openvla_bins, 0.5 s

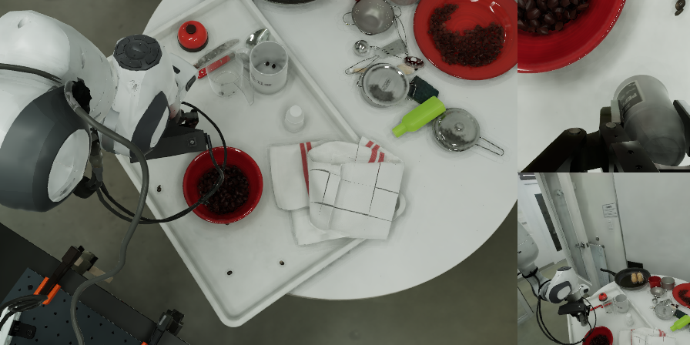R -180 -70 1201, -1 31 95, -99 16 -6, 36. Camera 1232, 0 -29 -96

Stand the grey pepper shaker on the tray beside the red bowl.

127 134 151 129 128 127 0
